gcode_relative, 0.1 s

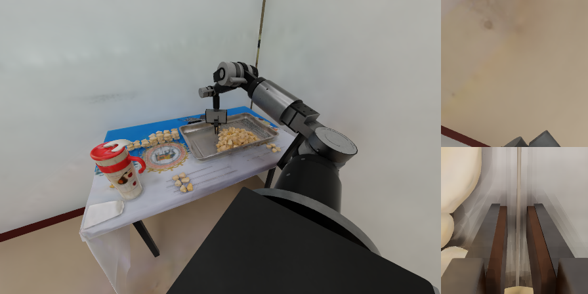R 660 -797 12, 0 0 -100, 86 51 0, 8. L 415 539 304, -2 -1 -100, -100 0 2, 74. Base. Head -55 36. Camera 105 -46 556, 46 -67 -59, -82 -57 0

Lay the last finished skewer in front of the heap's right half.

T1 G91 G1 X0.0 Y0.0 Z0.0 A0.0 B0.0 C0.0 S5.5
